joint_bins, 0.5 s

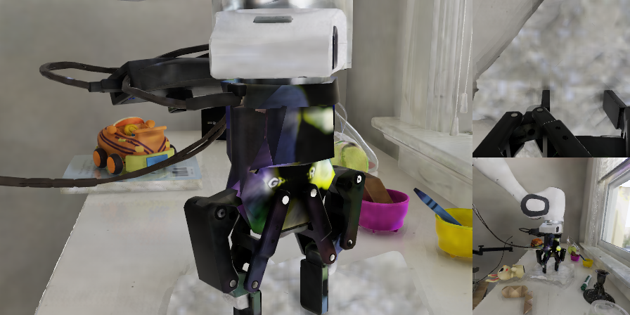R joints -2 -9 -12 -139 -4 132 65, 458 -123 17, 1 -2 -100, 97 24 1, 59. Camera 274 -458 220, 40 89 -23, 91 -41 0

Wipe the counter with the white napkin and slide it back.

140 109 143 107 127 131 136 168
